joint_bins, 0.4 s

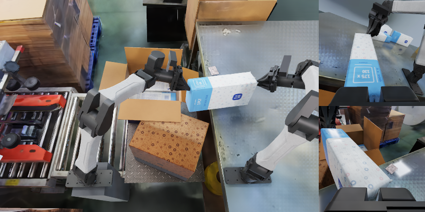R joints -31 111 94 -72 -65 -94, 389 -423 482, 46 78 -43, 87 -49 6, 0. L joints -37 124 99 3 57 -3, 354 -94 497, -9 -97 -22, -93 1 37, 0. Camera -122 46 1212, 48 -1 -88, -2 -100 0

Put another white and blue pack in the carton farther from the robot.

140 122 124 125 126 138 0 138 119 118 116 140 124 0
